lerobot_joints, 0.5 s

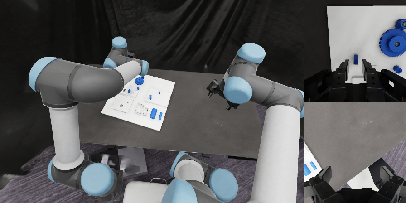R joints -205 -116 116 -89 -90 17, 330 -253 307, -2 1 -100, -66 -75 1, 85. L joints -193 -60 96 -127 -90 2, 646 236 65, 1 0 -100, -27 -96 0, 24. Camera -87 49 963, 52 0 -85, 4 -100 3
{"right_j1.pos": -204.8, "right_j2.pos": -115.7, "right_j3.pos": 116.0, "right_j4.pos": -89.0, "right_j5.pos": -89.8, "right_j6.pos": 16.7, "right_grip.pos": 100, "left_j1.pos": -193.0, "left_j2.pos": -59.7, "left_j3.pos": 96.2, "left_j4.pos": -127.0, "left_j5.pos": -90.1, "left_j6.pos": 2.4, "left_grip.pos": 29}

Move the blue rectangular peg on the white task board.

{"right_j1.pos": -204.8, "right_j2.pos": -115.7, "right_j3.pos": 116.0, "right_j4.pos": -89.0, "right_j5.pos": -89.8, "right_j6.pos": 16.7, "right_grip.pos": 100, "left_j1.pos": -193.0, "left_j2.pos": -58.8, "left_j3.pos": 96.2, "left_j4.pos": -127.0, "left_j5.pos": -90.1, "left_j6.pos": 4.2, "left_grip.pos": 29}
